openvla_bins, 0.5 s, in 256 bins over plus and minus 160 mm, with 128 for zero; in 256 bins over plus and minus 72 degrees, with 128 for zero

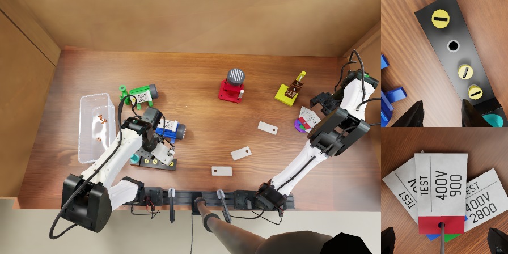R 566 -57 917, -1 36 93, 50 81 -31, 79. L -143 99 851, 8 39 92, -53 80 -29, 30. Camera 930, -1 -36 -93

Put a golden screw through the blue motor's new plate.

128 128 128 128 128 128 215 125 145 137 129 127 133 82
